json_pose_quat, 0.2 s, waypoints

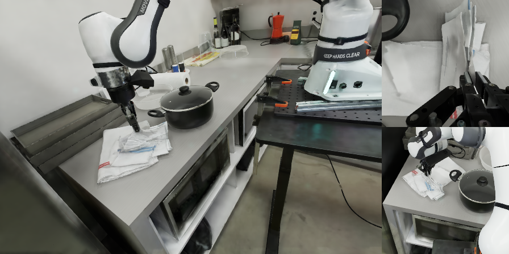R 570 351 130, -2 0 -100, -72 69 1, 9. Camera 112 721 459, 45 -70 -55, -88 -43 -17
{"arm": {"position": [0.570, 0.351, 0.130], "rotation": [0.008, 0.393, -0.920, -0.002], "gripper": 0.009}}

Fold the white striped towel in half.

{"arm": {"position": [0.554, 0.367, 0.103], "rotation": [0.000, 0.392, -0.920, 0.000], "gripper": 0.000}}
